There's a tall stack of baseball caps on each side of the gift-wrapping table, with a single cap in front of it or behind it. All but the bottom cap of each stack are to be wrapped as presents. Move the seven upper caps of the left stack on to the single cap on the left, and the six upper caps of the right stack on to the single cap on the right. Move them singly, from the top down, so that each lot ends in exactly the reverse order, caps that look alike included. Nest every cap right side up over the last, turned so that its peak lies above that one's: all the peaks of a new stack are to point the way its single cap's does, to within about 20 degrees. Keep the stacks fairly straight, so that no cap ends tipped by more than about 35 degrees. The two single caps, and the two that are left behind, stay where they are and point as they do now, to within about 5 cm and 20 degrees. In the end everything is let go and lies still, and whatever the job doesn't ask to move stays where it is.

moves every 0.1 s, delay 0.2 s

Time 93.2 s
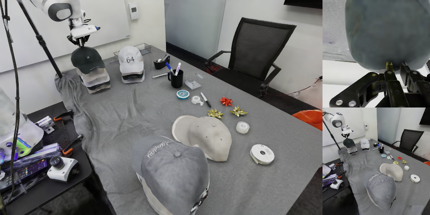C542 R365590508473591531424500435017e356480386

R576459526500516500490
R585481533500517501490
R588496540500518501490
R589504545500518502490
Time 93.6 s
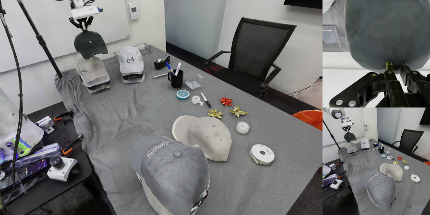C542 R383571513479591537415501447017e357479383

R589507548500518502490
R587509549501518502490
R587510549501517502490
R578518544501514502490
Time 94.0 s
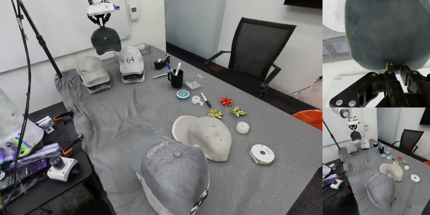C542 R408572523485590541406500465017e367486393

R570525539500512501490
R551536529500507500490
R534543521500504500490
R519544513
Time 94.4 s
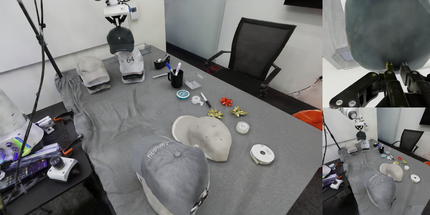C542 R428578533488590543402498478017e376496403

R513540509
R511533505502500498490
R509528502503500497490
R509524500503499497490
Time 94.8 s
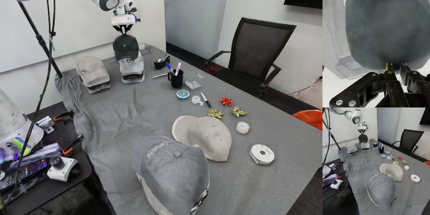C542 R431591534487590541402495480017e380503408

R507522497503499497490
R506519496503498497490
R505517496503498498490
R503512498503498498490
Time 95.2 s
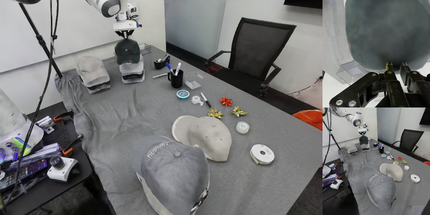C542 R433598534488590541402496481017e381505409

R502508500503498498490
R502505501503498498490
R501503501503498498490
R502503501503498498490
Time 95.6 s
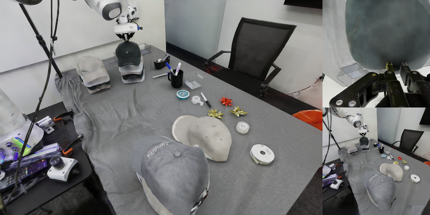C542 R433600533489591541402496481017e382506409

R502503501503498498490
R502503501503499499490
R501501500
R501500500
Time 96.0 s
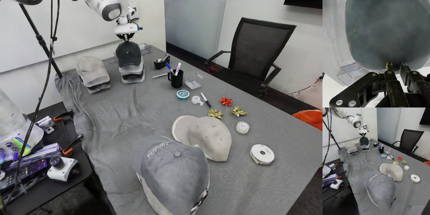C542 R434601533489590542402498479017e382506408

hold
hold
hold
hold
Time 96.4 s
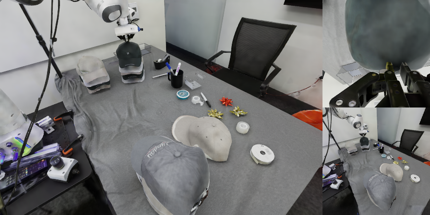C542 R434601533489589543402498479017e383506408

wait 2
R500499500500500500540
R500499500500500500540
R500498500500500500540
R500497500500500500540
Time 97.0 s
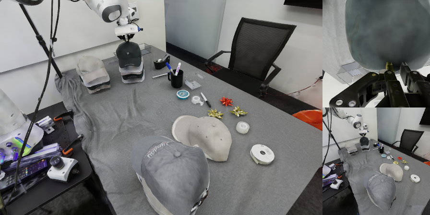C542 R434601533489589544402498479026e383506408

R499483494500500500534
R498469488499500500525
R476464474499495500516
R453464461498491500507
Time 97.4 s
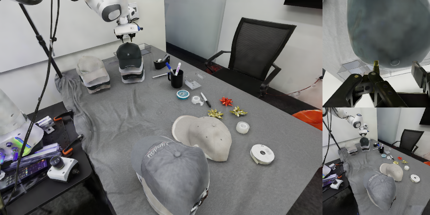C542 R434598533490589545402499479063e381503406

R430477452497487500500
R416489447496484500500
R411501446496483499500
R412508447497483499500
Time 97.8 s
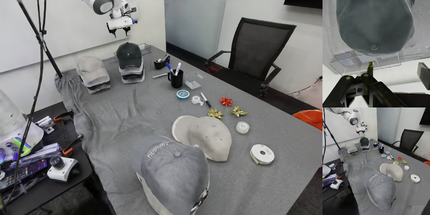C542 R420588526485589544405500469070e375494399

R416514450498484498500
R419516452498484497500
R421521456499484497500
R422524460499484497500
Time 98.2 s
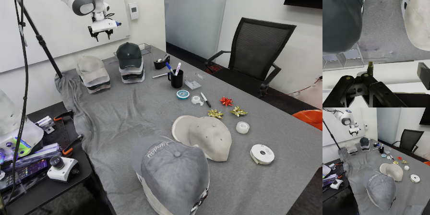C542 R393592514477590538412498452070e366485391

R432529469500487497500
R441533477500490497500
R460534488500494497500
R474533496500497498500
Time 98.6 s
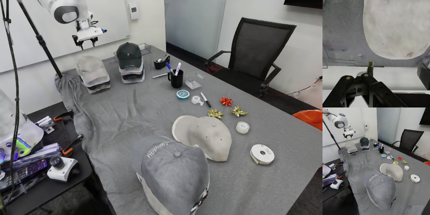C542 R370601505473590534420499440070e360481388

R487528503
R493525508
R497517510
R498510510
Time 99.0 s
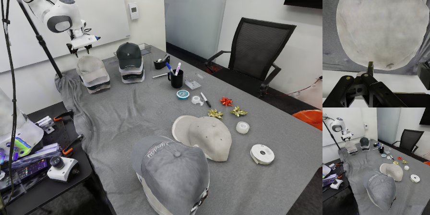C542 R363609502474591532422500437070e359482389

R499504510
R499500510
R498498510
R498499509
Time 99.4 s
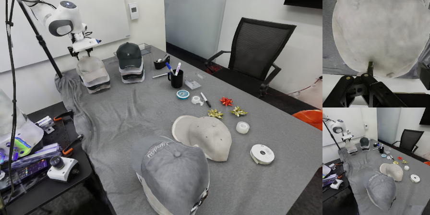C542 R363612502475591532422500438070e360483392

R499500507
R500502504
R501502501
R502501500
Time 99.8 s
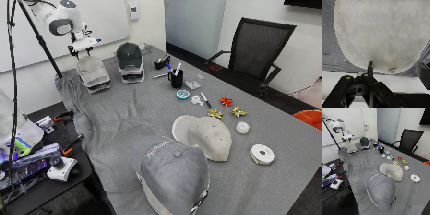C542 R362612504474591533422501437070e360484392

hold
hold
hold
hold
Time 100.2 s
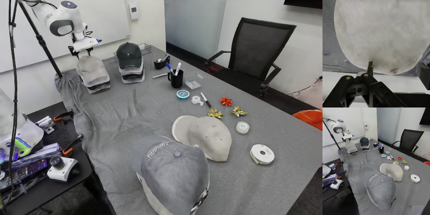C542 R363612505474591533422500438070e361484393

hold
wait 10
R499499498500500500460
R499500498500500500460
R499500498500500500460
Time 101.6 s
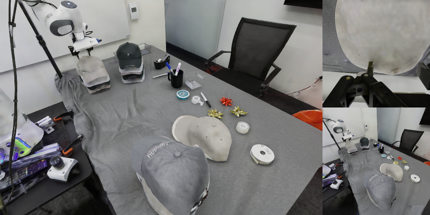C542 R363612505474591533422501438067e361484393

R499501498500500500460
R499501498500500500460
R499501498500500500463
R499500498500500500472
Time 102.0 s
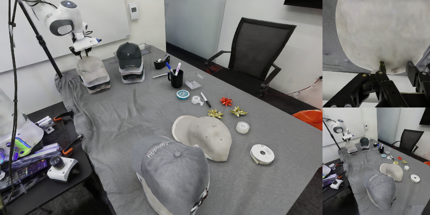C542 R363612505474591533422501437028e361484393

R499500499500500500482
R500500499500500500484
R500500499500500500484
R500500500500500500484
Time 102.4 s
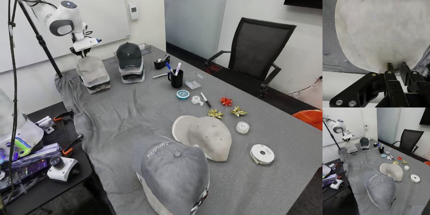C542 R363612504474591533422501437017e360483391

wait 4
R500487500
R500473500
R500450500
R500431499
R508416502499502501490
R518408505498503501490
R536415512498508501490
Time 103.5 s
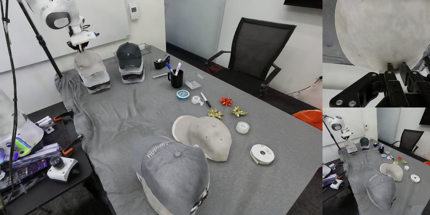C542 R362597505473590535423502436017e356480385

R551424519497512501490
R566445528497516502490
R576462535496517503490
R583481542496518503490
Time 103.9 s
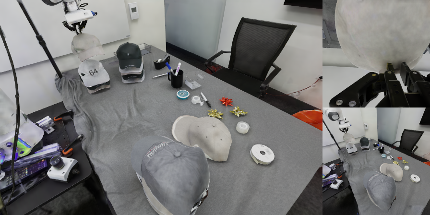C542 R372571509477589538418503443017e353477379

R588495547496518504490
R590505552496519504490
R591510553497519505490
R590515553497518504490
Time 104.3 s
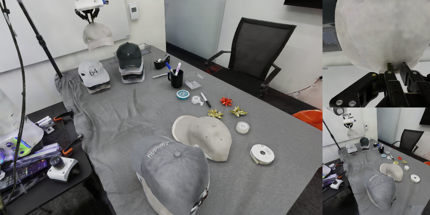C542 R395564519482589541409501458017e360481385

R588518551497518504490
R579527545497515504490
R569535540497512503490
R549545529497508502490
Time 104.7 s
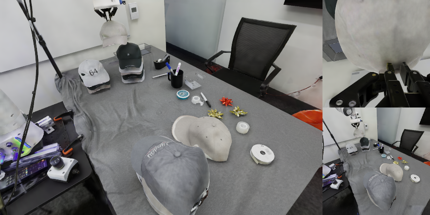C542 R418566531486589544404498473017e372490396

R533552520497505501490
R521552512497504501490
R515548507498503499490
R514541504498503498490
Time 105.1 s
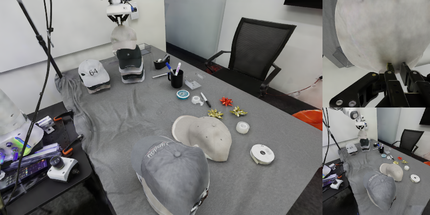C542 R427578536485589543403495478017e379500404

R513536500499502498490
R511533497
R511531495
R510529493
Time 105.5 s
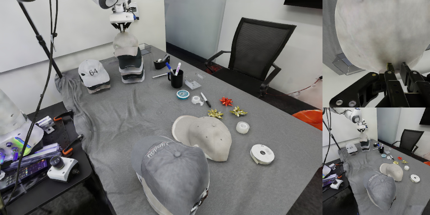C542 R429587537486589543402494480017e381503407

R510528493
R509522495
R508518497
R507514499
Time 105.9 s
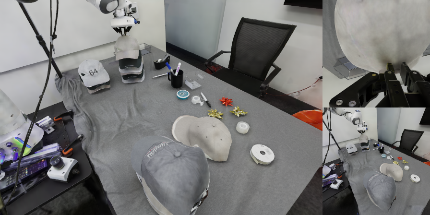C542 R430592535487590542402495480017e382504407

R506513499
R506512499
R506511500
R505508500
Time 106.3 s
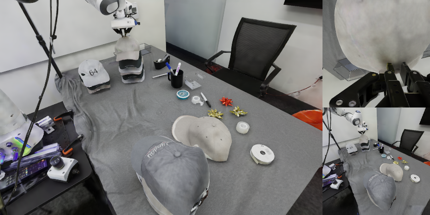C542 R430593535487590542402495480017e382504407

R503504501
hold
R500498501
R500497501
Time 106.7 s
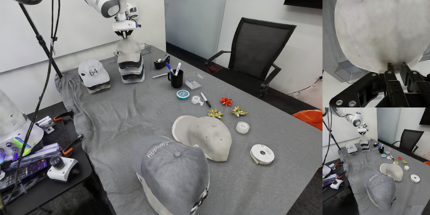C542 R431596534487590542402495480017e383505407

R501498501
R501498501
R501498501
hold
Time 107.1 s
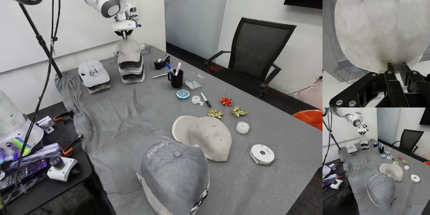C542 R431596535488590542402496480017e383505407

hold
hold
hold
hold
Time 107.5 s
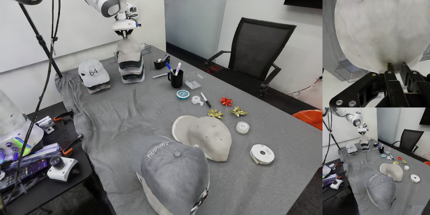C542 R431595535488590543402496480017e383505407

R499501500499501501540
R499500500499501501540
R499499500499501500540
R499499499499500500540
R498486494499500500534
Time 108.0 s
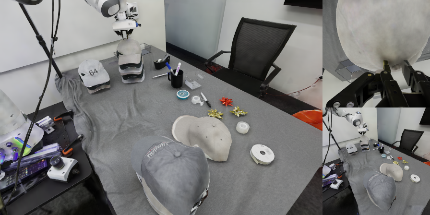C542 R432595535488590543402496481035e383505407

R498474488499500501525
R479465475499497500516
R461461462498495500507
R438471452498492499500
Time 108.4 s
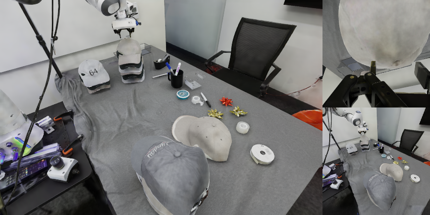C542 R432591535488589543402497480070e381502405

R423483444497489499500
R415496441497487498500
R416504441498487497500
R419511443500488496500
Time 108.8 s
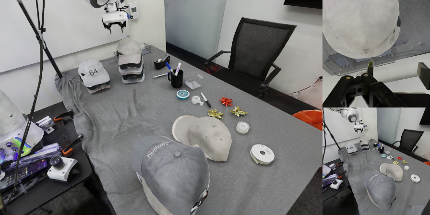C542 R414583526484591540404496471069e374492397

R422515445500489496500
R425524448501489495500
R428530451501489495500
R436542458501489495500
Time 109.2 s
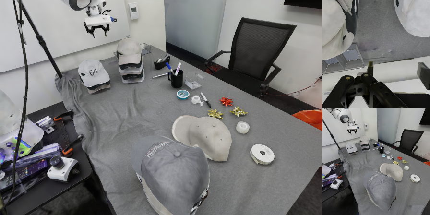C542 R389587515481591535409496460069e364483390

R443551464501489495500
R460555474501492496500
R473556482502494496500
R487549491502497497500
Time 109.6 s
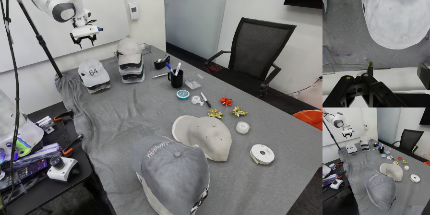C542 R369601506480592532414499450069e359481388

R494544497502498498500
R499534500
R502527501
R503516501
